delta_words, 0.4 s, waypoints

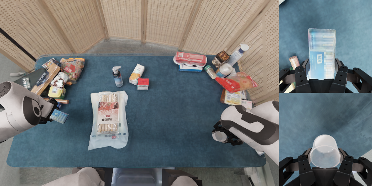R 408 807 82, -20 96 -17, 65 0 -76, 54. L -468 783 195, 0 100 -1, -35 -1 -94, 52. Camera 888, -1 93 37, 100 1 0

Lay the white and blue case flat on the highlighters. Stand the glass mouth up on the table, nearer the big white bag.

R left 74 down 3 near 14 tipaway 1 ccw 7 close 40 L right 106 up 9 near 4 cw 10 close 40
